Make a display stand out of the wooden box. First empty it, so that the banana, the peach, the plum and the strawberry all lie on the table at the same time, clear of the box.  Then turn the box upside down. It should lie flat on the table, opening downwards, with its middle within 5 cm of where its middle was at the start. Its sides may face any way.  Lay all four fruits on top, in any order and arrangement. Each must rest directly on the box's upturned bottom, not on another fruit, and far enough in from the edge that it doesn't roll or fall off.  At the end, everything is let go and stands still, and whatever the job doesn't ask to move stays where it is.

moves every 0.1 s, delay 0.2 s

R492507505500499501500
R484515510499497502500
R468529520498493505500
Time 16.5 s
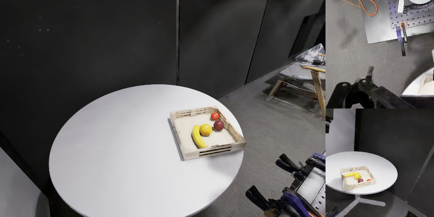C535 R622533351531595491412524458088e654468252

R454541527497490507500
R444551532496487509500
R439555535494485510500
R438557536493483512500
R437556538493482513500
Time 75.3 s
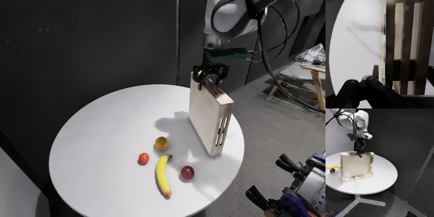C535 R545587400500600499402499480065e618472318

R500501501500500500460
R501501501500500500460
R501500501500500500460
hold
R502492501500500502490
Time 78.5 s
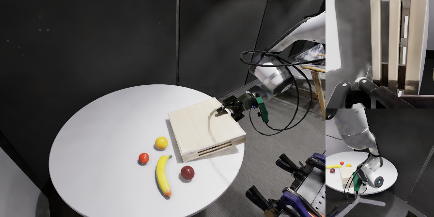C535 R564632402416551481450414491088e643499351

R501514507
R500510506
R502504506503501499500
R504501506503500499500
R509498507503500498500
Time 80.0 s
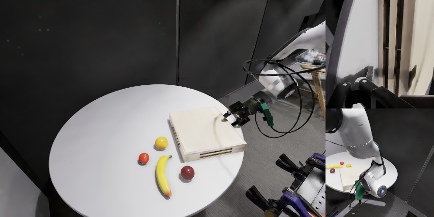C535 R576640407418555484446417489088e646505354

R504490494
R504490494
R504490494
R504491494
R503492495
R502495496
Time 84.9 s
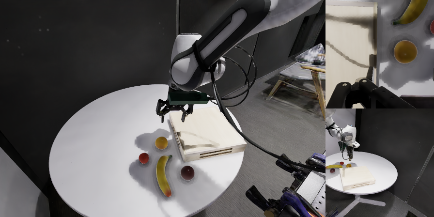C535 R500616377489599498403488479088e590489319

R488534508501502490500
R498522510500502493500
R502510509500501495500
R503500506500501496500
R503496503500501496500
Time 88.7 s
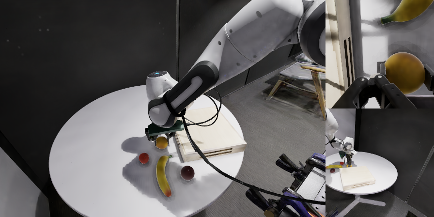C535 R493646379500600499402500481056e574514322

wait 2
R501491499
R501480499
R501457500
R502435500
R511417507
R523408512
R542420526499499497490
R557437537498499497490
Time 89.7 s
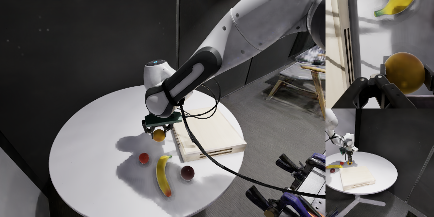C535 R490630382498600501402498481056e577508322

R567461547498499497490
R571478551498499497490
R569492551498499497490
R566499549498499498490
R553510539
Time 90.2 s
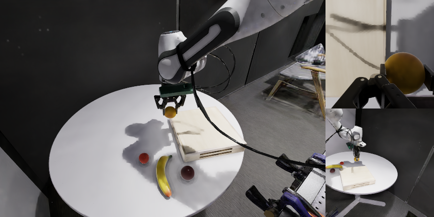C535 R509617403498600501402499482056e586499326

R541520531
R523527516
R508529506
R498524500
R494518499
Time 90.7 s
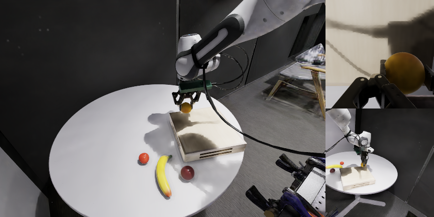C535 R525626416501600500402501482056e590502333

R494510500
R495505501
R496501502
R497500501
R497500501
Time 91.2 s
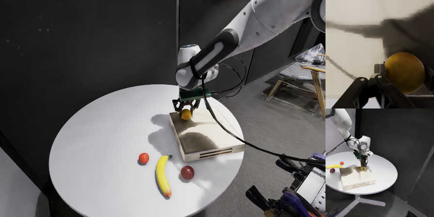C535 R525633415501600500402501481056e589507335

R497500500
R497500500
R497500500
R497500500
R497500500
R498500500
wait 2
R499500500500500500520
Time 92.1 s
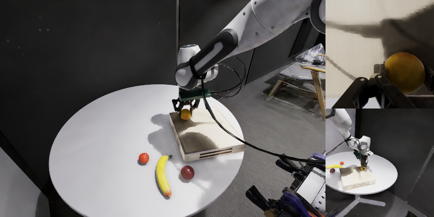C535 R524633415500600500402500481056e589507335

R499500500500500500520
R500488500500500500520
R500475500500500500513
R493456492
R487440482
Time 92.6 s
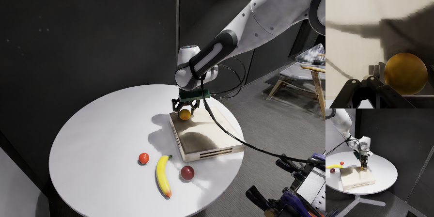C535 R523633416500600500402499481076e588506335

R473444460
R462454441
R456471428498501497500
R456484422499502496500
R459490423499502496500
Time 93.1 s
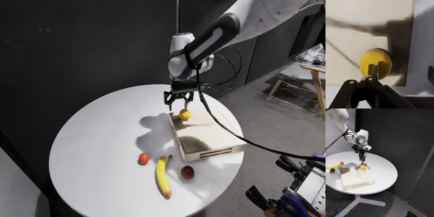C535 R509619406497600500402497479076e586502329

R461491427500502496500
R462490432500502496500
R462489435501502496500
R462493440501502496500
R461497444502502495500
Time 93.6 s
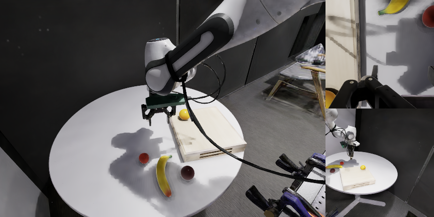C535 R487619377496600498402496479076e579501318

R469509457502502495500
R476521470502502495500
R488525487502502496500
R496524499503502496500
R500513506503502497500
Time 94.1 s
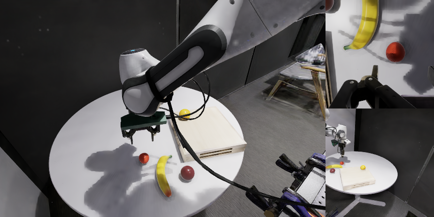C535 R474623358497600497402497479076e573505312

R501502508503502498500
R501494508503502498500
R501491507503502498500
R502490507503502498500
R504492506503502498500
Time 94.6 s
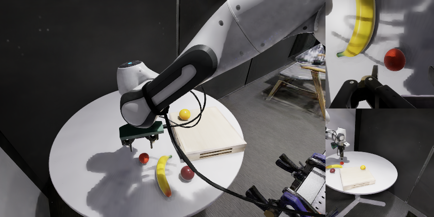C535 R473630357498600497402498479076e570510312

R505493504502501498500
R505495502
R505495500
R504495498
R503496497
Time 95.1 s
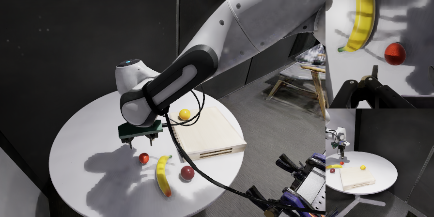C535 R473629359500600500402500481076e570510312

R502497497
R502499497
R502500498
R502501499
R502501499
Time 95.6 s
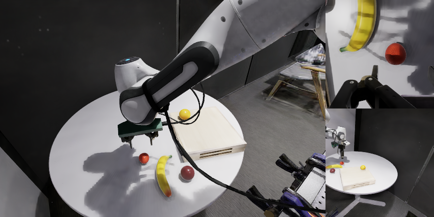C535 R473628358500600499402500481076e571509312

R502501499
R502501499
hold
hold
hold
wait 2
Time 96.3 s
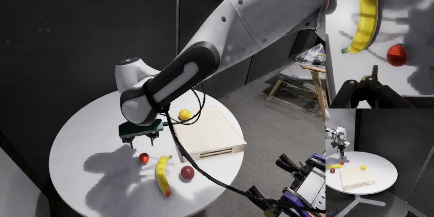C535 R474628358501600499402500481076e571509312

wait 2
R498510501
R498520501
R498534500
R497547501
R496548501
R495545502
R492535504
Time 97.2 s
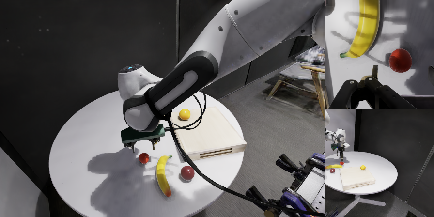C535 R476637357501600499402501481076e570512313

R490526505
R489519506
R489515506
R489512506
R489509506
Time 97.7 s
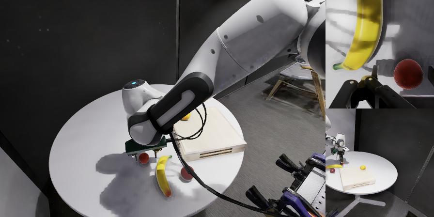C535 R476645356501600499402501480076e568517313

R490508505
R490507505
R491507505501500501460
R491507505501500501460
R491507505501500501460
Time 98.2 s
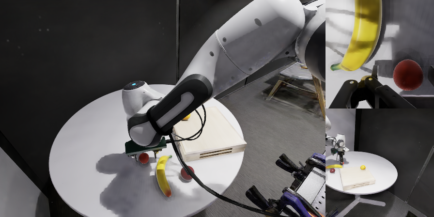C535 R476646357501600499402501480072e568519314

R492504504501500501460
R494502503501500500460
R497500502500501500460
R500500501500501500460
R502500499500500499460
